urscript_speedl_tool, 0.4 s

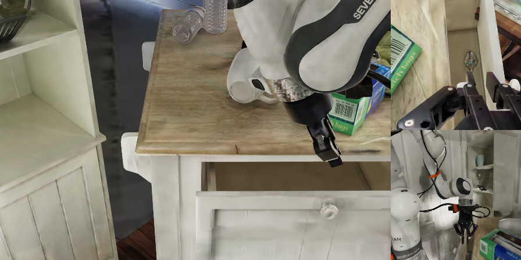R 248 476 637, 49 87 6, -9 12 -99, 22. Camera 485, 0 55 83, 100 0 0

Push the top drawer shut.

speedl(in_tool([-0.069, 0.069, -0.057, 0.21, -0.17, 0.65]), a=5)
rq_move(211)
